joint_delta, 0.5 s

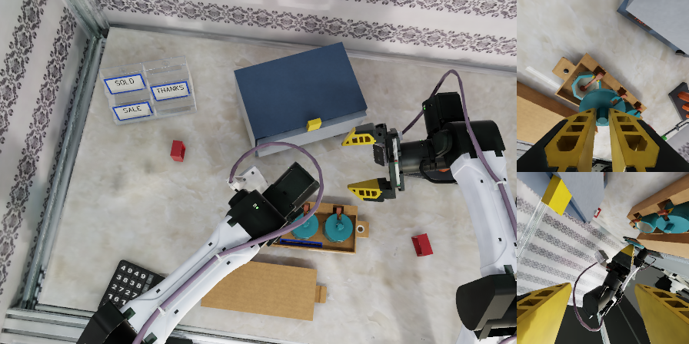R joints 11 131 120 -80 -75 59, 404 -61 218, -18 95 -26, -81 -30 -51, 79. L joints -39 104 87 -59 -1 -82, 311 62 128, 20 -12 -97, 68 -70 23, 13. Camera 188 83 946, 24 3 -97, 13 -99 0

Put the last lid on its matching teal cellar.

R500500500500500500501 L515554530432523472487
